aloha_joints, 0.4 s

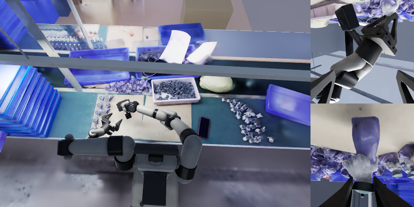R joints -44 -19 -70 -63 -103 -28 -52, 468 287 108, 60 29 -74, -46 89 -3, 27. L joints -68 87 -121 -101 -116 57 7, 304 298 199, 86 -46 -23, 47 88 0, 85. Camera -159 -4 1290, 48 3 -88, 6 -100 0
[-1.192, 1.512, -2.118, -1.768, -2.030, 0.987, 0.118, 0.94, -0.760, -0.331, -1.227, -1.096, -1.796, -0.493, -0.902, 0.30]

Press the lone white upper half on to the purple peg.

[-1.114, 1.590, -2.024, -1.813, -2.047, 0.963, 0.147, 0.95, -0.729, -0.502, -1.211, -0.870, -1.865, -0.516, -0.886, 0.09]
